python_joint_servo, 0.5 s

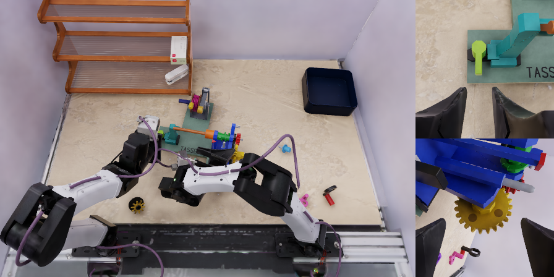R joints 71 125 82 -68 69 19, 245 -63 90, 83 -43 -35, 34 -8 94, 89. L joints -28 73 23 20 -13 -8, 312 180 73, 84 -18 -50, -21 -98 1, 31. Camera -154 12 966, 48 -1 -88, 0 -100 1
right.servo_j([1.239, 2.190, 1.433, -1.193, 1.201, 0.329])
right.gripper.move(0.089)
left.servo_j([-0.482, 1.269, 0.393, 0.343, -0.235, -0.137])
left.gripper.move(0.031)

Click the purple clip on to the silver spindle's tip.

right.servo_j([1.250, 2.195, 1.440, -1.238, 1.187, 0.348])
right.gripper.move(0.090)
left.gripper.move(0.032)
